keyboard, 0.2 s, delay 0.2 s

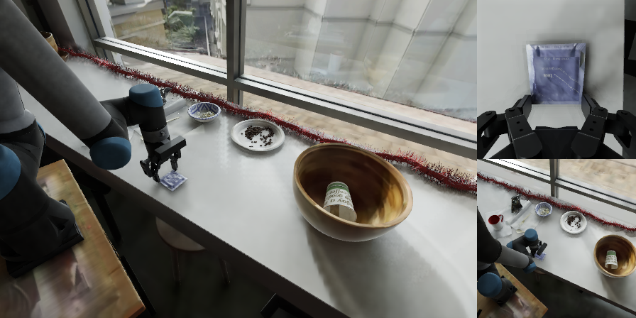R -235 570 556, 0 100 -1, -62 -1 -78, 63. Camera 589, 1 67 74, 100 -2 0

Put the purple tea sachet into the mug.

> r11 i2 q3 j6
